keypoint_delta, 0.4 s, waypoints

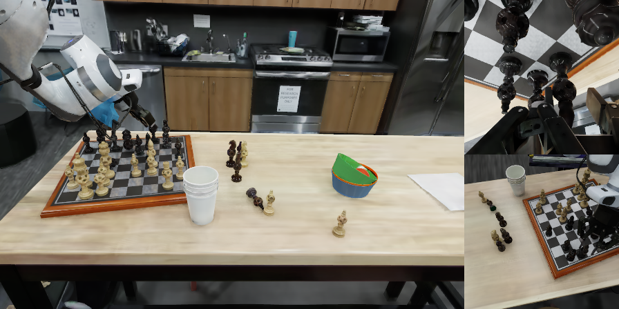R -266 401 889, 37 83 41, -73 -2 68, 41. Camera 481, 1 49 87, 100 -3 0

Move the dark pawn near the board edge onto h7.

R506433473478520454501522462
